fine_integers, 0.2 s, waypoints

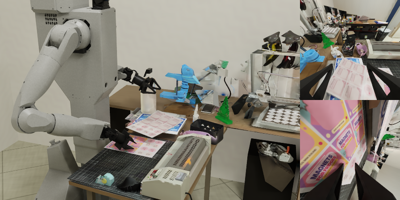R 275 -35 23, 50 61 -61, 39 47 79, 29. L 319 240 265, 93 -3 -37, -3 -100 1, 89. Camera 955 -1659 933, -32 88 -34, 94 34 0
27549,-3545,2275,8780,24270,11994,2879,31863,23953,26451,25832,-300,17478,8930

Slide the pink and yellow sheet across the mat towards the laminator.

25961,-7912,1596,9478,24136,11507,2950,31858,23968,26422,25847,-301,17471,8913
